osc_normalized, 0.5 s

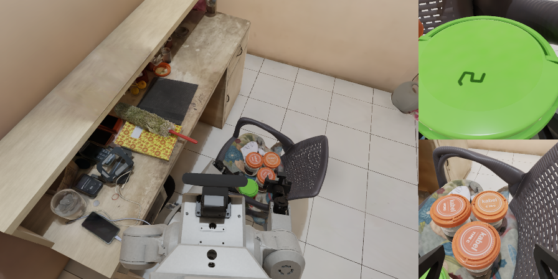R 435 -340 -62, 88 -10 -46, -12 -99 0, 89. L 439 -183 -237, -45 -77 -45, -87 50 0, 89. Camera -124 9 1206, 53 1 -85, 4 -100 1

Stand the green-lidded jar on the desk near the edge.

[0.000, 0.000, 0.000, 0.000, 0.000, 0.000, -0.98, -0.033, -0.063, -0.039, 0.006, -0.003, 0.009, -0.98]
